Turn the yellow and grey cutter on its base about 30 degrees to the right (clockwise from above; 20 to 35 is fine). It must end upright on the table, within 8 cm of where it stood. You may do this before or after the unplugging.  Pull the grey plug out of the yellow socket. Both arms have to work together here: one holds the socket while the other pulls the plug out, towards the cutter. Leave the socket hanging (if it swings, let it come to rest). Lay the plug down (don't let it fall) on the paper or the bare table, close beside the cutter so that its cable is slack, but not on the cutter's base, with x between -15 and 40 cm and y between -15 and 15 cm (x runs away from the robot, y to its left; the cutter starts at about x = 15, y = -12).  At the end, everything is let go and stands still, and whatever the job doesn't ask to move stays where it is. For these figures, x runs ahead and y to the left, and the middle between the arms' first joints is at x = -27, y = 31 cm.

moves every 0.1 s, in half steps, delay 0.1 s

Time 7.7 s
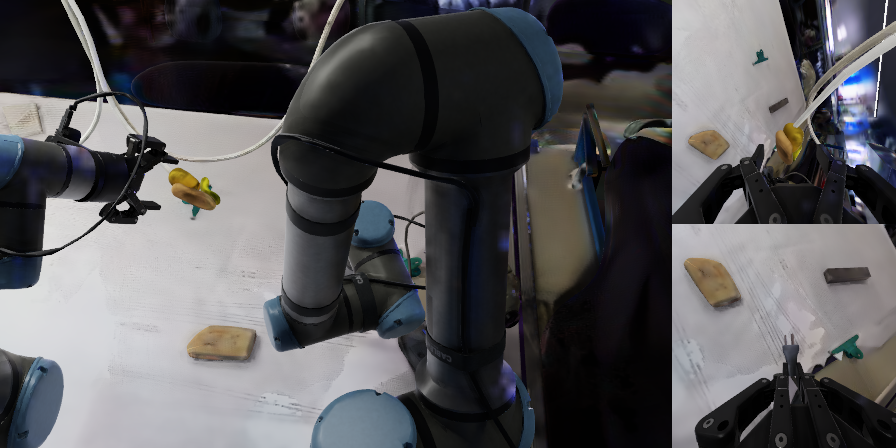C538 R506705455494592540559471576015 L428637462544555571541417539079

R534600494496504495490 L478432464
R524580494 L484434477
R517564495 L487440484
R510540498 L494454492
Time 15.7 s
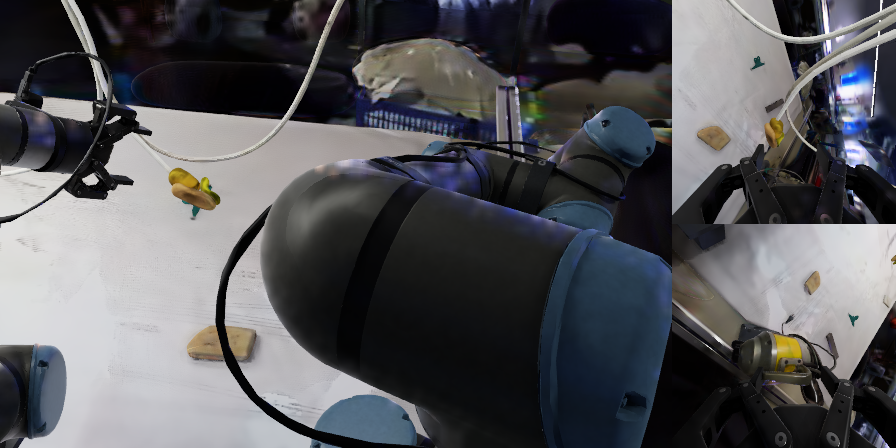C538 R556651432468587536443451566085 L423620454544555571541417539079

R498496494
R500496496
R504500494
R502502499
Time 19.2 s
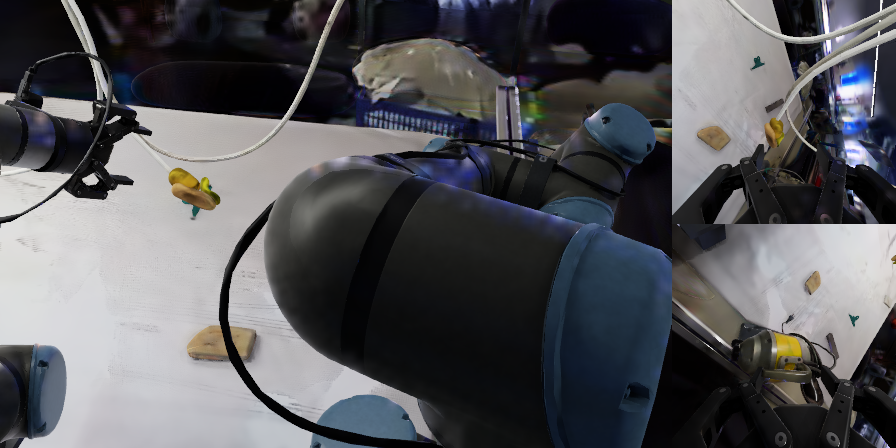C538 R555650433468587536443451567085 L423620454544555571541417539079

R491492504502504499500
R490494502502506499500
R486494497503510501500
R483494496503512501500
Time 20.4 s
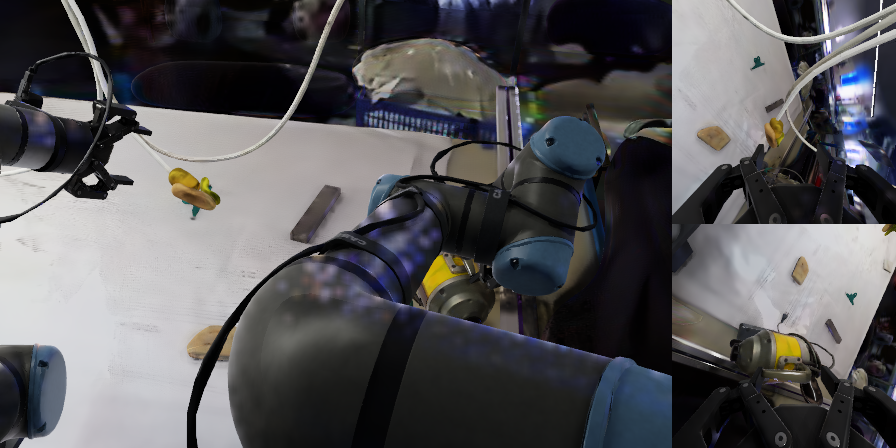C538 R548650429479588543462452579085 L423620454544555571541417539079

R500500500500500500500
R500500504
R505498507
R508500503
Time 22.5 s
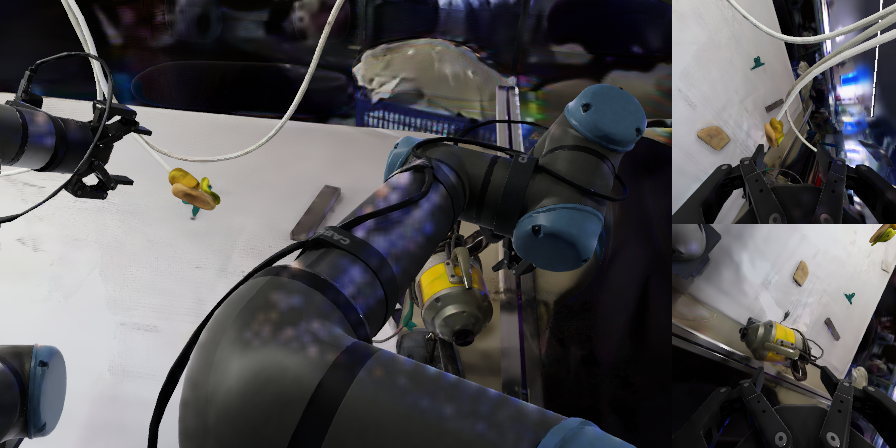C538 R552637423479588543462452579084 L423620454544555571541417539079

R500494496
hold
hold
hold
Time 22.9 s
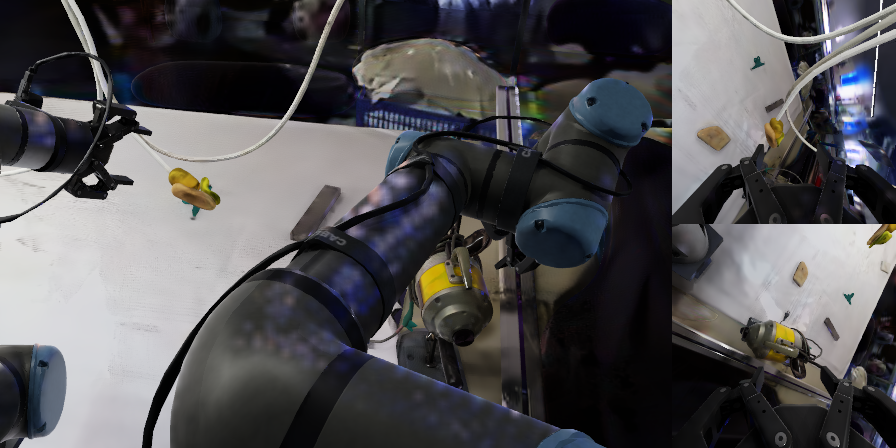C538 R552636422479588543462452579084 L423620454544555571541417539079

hold
hold
hold
hold
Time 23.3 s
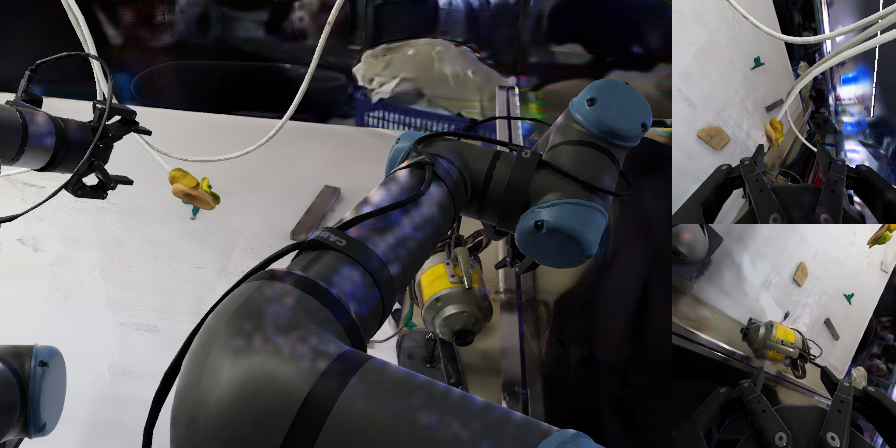C538 R552636422479588543462452579084 L423620454544555571541417539079

hold
hold
hold
hold
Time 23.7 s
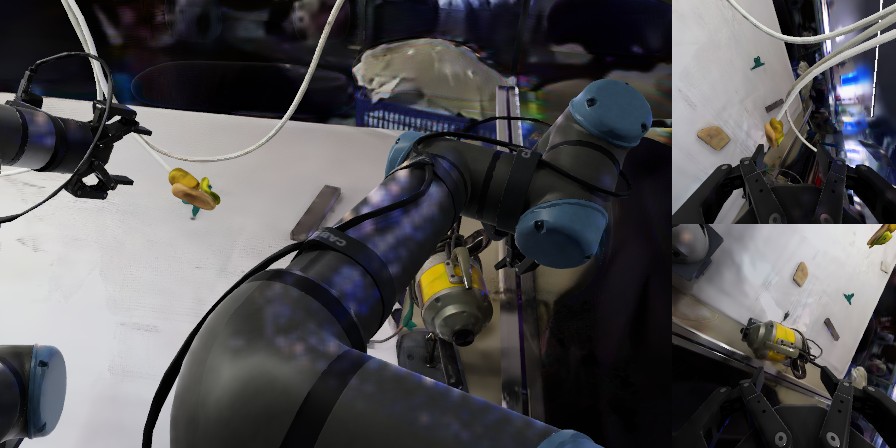C538 R552636422479588543462452579084 L423620454544555571541417539079

hold
hold
hold
hold
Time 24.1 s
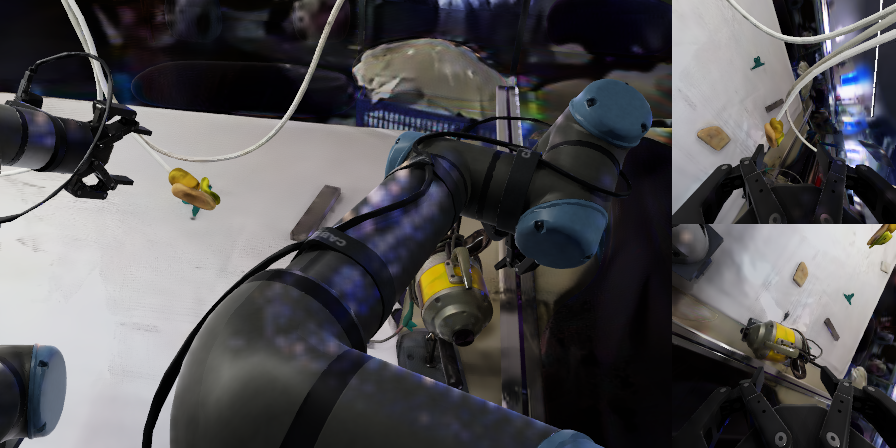C538 R552636422479588543462452579084 L423620454544555571541417539079

done
